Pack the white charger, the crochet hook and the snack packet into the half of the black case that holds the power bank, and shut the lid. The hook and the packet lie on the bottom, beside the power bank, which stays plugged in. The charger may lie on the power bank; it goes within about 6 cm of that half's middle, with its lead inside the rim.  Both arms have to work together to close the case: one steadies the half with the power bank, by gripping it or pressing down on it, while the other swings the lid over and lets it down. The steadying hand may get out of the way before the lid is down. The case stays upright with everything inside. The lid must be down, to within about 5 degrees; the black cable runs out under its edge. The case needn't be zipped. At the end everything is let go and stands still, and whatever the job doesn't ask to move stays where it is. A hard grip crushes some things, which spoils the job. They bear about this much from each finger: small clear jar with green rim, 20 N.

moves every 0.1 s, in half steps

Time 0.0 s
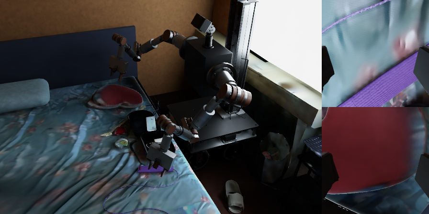C534 R412774745476596487417486553072e448758805 L493803534473596491415480548072e548784588

L487498506500504500500e496498499
L450482524499514504500e486494491
L410472551495528507500e479490483
L382464579493540506500e469484480
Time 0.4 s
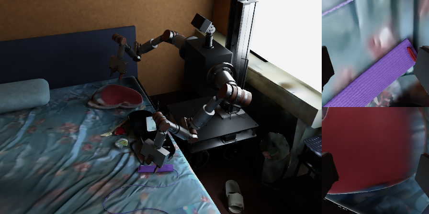C534 R412774745476596487417486553072e448758805 L481800542470595494422480560072e545783586

L373462608494546504500e460478476
L376464628490550503500e457474473
L395474640488552498500e456470475
L420488643486550492500e455468477
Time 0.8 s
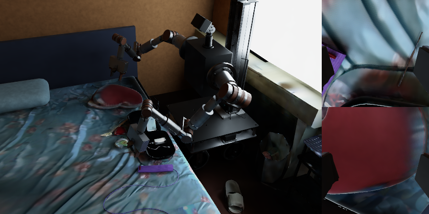C534 R412774745476596487417486553072e448758805 L457796571470595500448484584072e537778581

L446500631484544492500e459468478
L468510612485538490500e464470482
L486516587485530490500e469472486
L494516560486520492500e476480489
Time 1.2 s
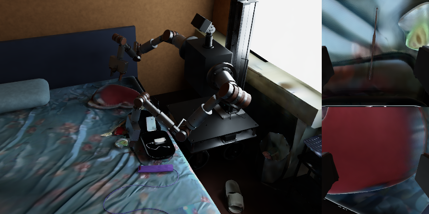C534 R412774745476596487417486553072e448758805 L451800593477597497470496595072e531772578

L499508532491512496500e486486492
L498498510496506499500e493494495
L497496501
L496494499
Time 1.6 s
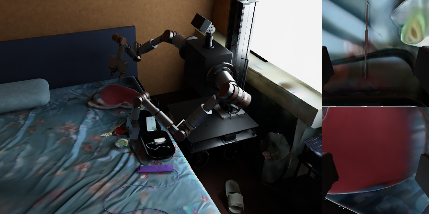C534 R412774745476596487417486553072e448758805 L451801596479598496473499596072e529771577

L496494499
L499494497
L499494497
L498496499
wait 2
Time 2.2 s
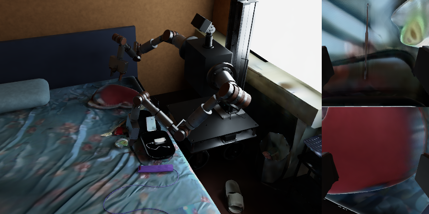C534 R412774745476596487417486553072e448758805 L451800596479598495473499596072e529771577

hold
L500500500499500502460
L500500500500500500460
L500500500500500500478
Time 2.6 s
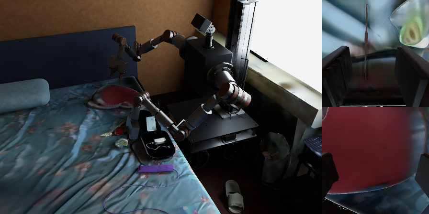C534 R412774745476596487417486553072e448758805 L451800596478597495474499596036e529771577

L500500500500500500493
hold
hold
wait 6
L496508499499502497500e495496496
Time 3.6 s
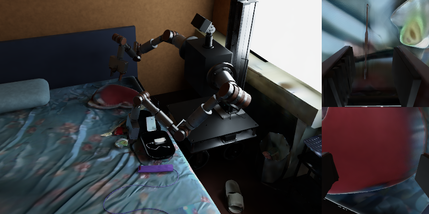C534 R412774745476596487417486553072e448758805 L451800596479598495474499597032e528770577

L488526498500506489500e485482488
L481544495501508481500e472468479
L478552485504506478500e466456472
L483552477507504477500e466454470
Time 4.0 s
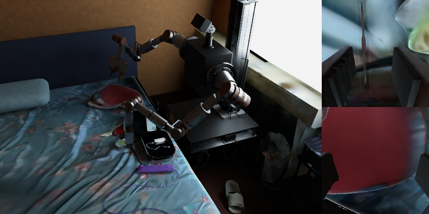C534 R412774745476596487417486553072e448758805 L447810595492600499479500598032e523764573

L491542473506500479500e471458474
L494522481502498488500e481470482
L497506490e492488493
hold
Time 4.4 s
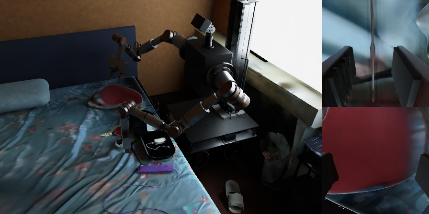C534 R412774745476596487417486553072e448758805 L446815591500600500479499598032e520759569

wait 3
L500502500
L500504500
L500506500
L500506500
L500504500
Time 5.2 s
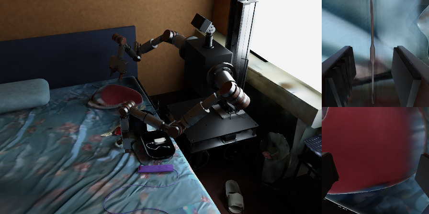C534 R412774745476596487417486553072e448758805 L446816591500600501479499598032e520759569

L500504500e499494487
L500506500e497494486
L501506498
L500506500
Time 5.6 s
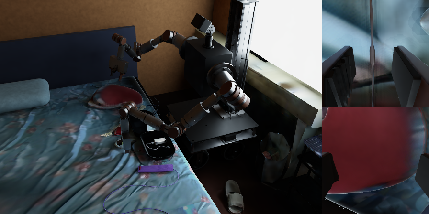C534 R412774745476596487417486553072e448758805 L446817591500600501479499598032e520759568

L500506500
L500504500
L500504500
L500506500
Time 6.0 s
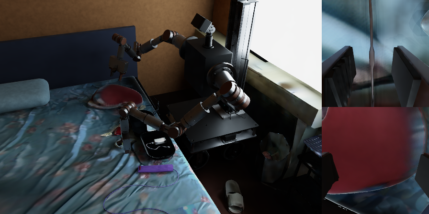C534 R412774745476596487417486553072e448758805 L446817591499600501479499598032e520758568

L500506500
L500504500e498496489
L500504500e499494487
L501506496
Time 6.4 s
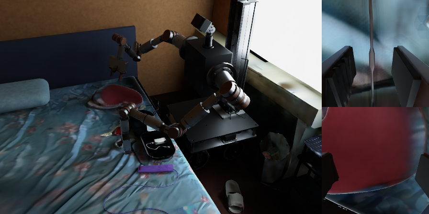C534 R412774745476596487417486553072e448758805 L446819591500600501479499598032e520758566

L501506498
L500504500503500499500
L500504500
L500506500
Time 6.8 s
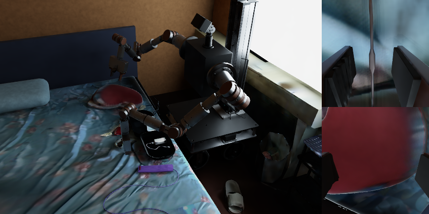C534 R412774745476596487417486553072e448758805 L446820591500600501479499598032e520758566

L500506500
L500500500
hold
hold
hold
L500502500
L500504500
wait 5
L500502500500500500469
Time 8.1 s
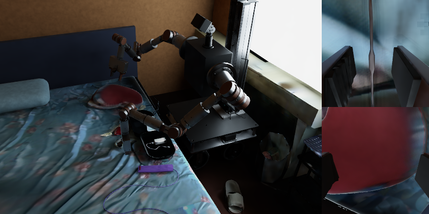C534 R412774745476596487417486553072e448758805 L446820591500600501478499598022e520758566

L500502500500500500469
L504502501501502498488
L504496500
hold
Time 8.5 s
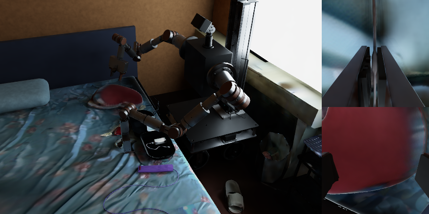C534 R412774745476596487417486553072e448758805 L446820591500600501479499598005e520758566

hold
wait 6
L500464500
L500428500
L497424514501506503496
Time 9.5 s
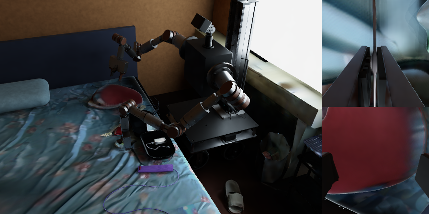C534 R412774745476596487417486553072e448758805 L447811591501600501479499598005e519756566

L501434526501512503496
L506446541500520500496
L507454554500526500496
L508456559499528502496
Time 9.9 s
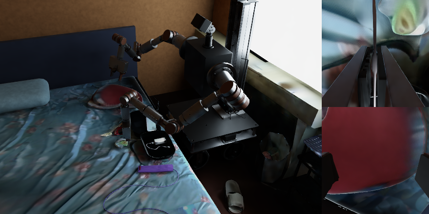C534 R412774745476596487417486553072e448758805 L449800600501600501495499600005e516752569

L508456559499530502496
L504474536500518500496e488480504
L500494511e494488493
hold
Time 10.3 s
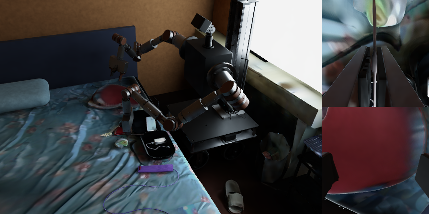C534 R412774745476596487417486553072e448758805 L450796607501600502506498600005e514749571

hold
hold
L501500509500506500496e499500504
L502502535502522501496e495496518
L507502567502542501496e491490535
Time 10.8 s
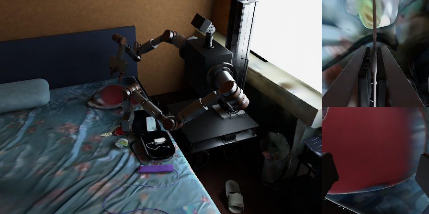C534 R412774745476596487417486553072e448758805 L450796612501600502518498598005e513748573

L509502593500558500496e489484551
L515502608500570500496e487478562
L519502612500574500496e488476564
L522500607499570502496e491476563
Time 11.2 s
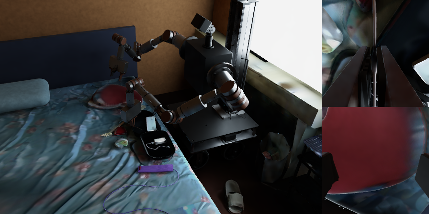C534 R412774745476596487417486553072e448758805 L454796635501600502564498577005e511744585

L520498593499562502496e495478558
L517498573499548502496e497480546
L512498543500528500496e498486529
L504498517498510499496e499494513
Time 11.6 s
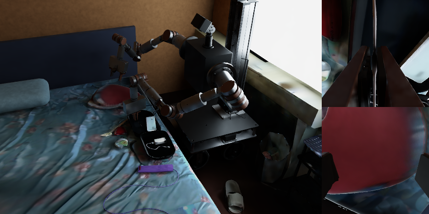C534 R412774745476596487417486553072e448758805 L457796648501600501584499554005e510741593

L500498504
hold
hold
hold
L501536503e508520501
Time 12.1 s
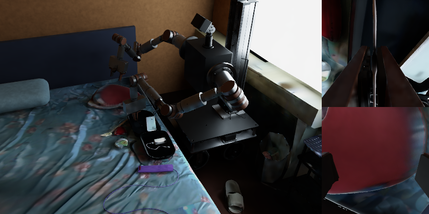C534 R412774745476596487417486553072e448758805 L457797648501600501584499554005e511742593

L508602507e527556508
L516618508e532564510
L516562504e518534505
L506512500
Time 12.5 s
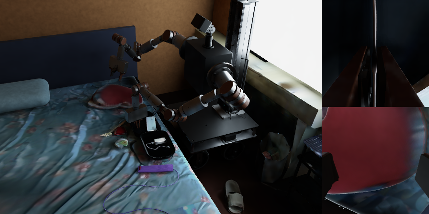C534 R412774745476596487417486553072e448758805 L459813649502600501584498554005e515750595

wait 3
L500502500
L500506500
L500506500
L500504500
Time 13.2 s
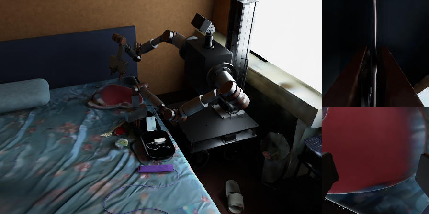C534 R412774745476596487417486553072e448758805 L459814650501600501584498554005e515750595

L500504500
L499504502
L498506499
L500506500
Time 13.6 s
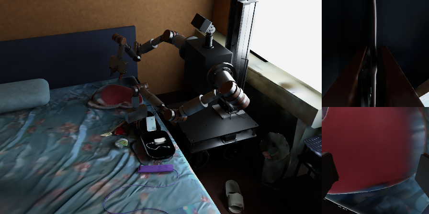C534 R412774745476596487417486553072e448758805 L459815649501600501584498554005e515750595

L500504500500502500496
L500504500
L500500500
L500500500
L500500500
hold
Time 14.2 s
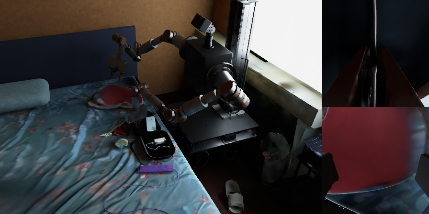C534 R412774745476596487417486553072e448758805 L459815650501600501585499553005e515750595

L506488502500500500540
L513476505500500500540
L518452503500502500540
L523432500500504500529
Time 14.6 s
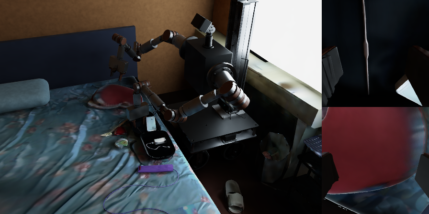C534 R412774745476596487417486553072e448758805 L462808650501600500585499552063e514750594

L501438479502516501516
L482450457502528501500
L473454443499530502500
L471454442499530502500
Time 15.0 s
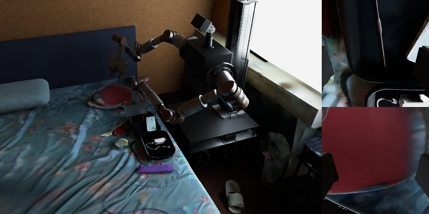C534 R412774745476596487417486553072e448758805 L459797641501600500594499534072e512746587

L483472466500516500500
L493492489
hold
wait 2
L477512465504496500500e501506475
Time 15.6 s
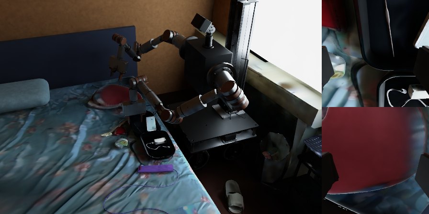C534 R412774745476596487417486553072e448758805 L457795637501600502595499531072e511744582

L428536381516484504500e509516416
L398548307522474509500e519522370
L419538326516478508500e521514395
L467516417505488504500e511504453
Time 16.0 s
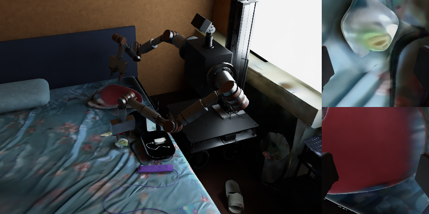C534 R412774745476596487417486553072e448758805 L441803606495599512590499543072e513747564

L496502483
hold
hold
hold
L499520497e504508500
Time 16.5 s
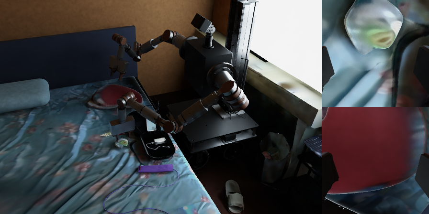C534 R412774745476596487417486553072e448758805 L440803606495599513590499544072e514747563

L501558492500496500500e512524496
L504566489e514528497
L505536491e510516497
L503508499
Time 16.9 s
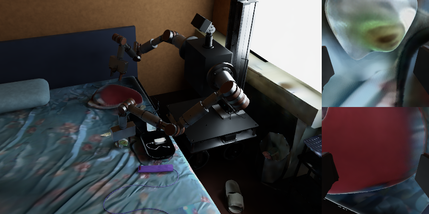C534 R412774745476596487417486553072e448758805 L441813605495599513589498545072e516751563

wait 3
L498502499
L498504499
L500504500
L500504500
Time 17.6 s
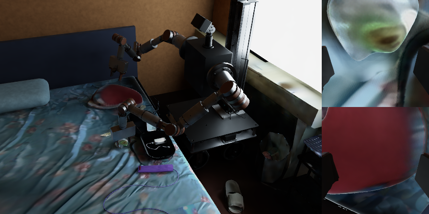C534 R412774745476596487417486553072e448758805 L441813605495599513589499545072e516751563

L498504499
L498506499
L500506500
L500506500
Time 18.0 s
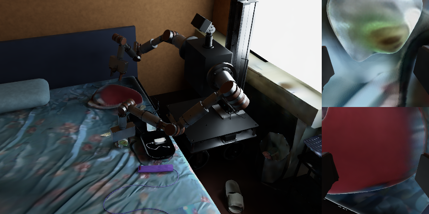C534 R412774745476596487417486553072e448758805 L441814605495599513589499545072e516751563

L498506499500498500500
L499504497
L500504500
L500506500
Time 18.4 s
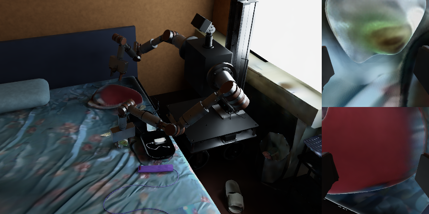C534 R412774745476596487417486553072e448758805 L441815604494599513589499546072e516751563

L498506499
L498506499
L500504500
L500504500
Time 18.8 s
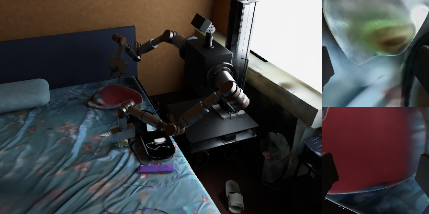C534 R412774745476596487417486553072e448758805 L440816604494599513589499546072e516752563

L500506500
L498506499
L498506499
L500504500
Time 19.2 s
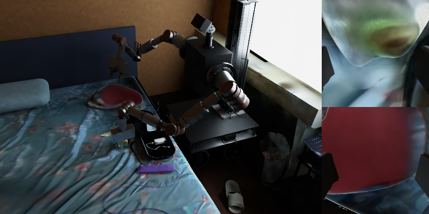C534 R412774745476596487417486553072e448758805 L440817604495599513589499546072e516752563

L500504500
L499506497
L499506497
L500504500
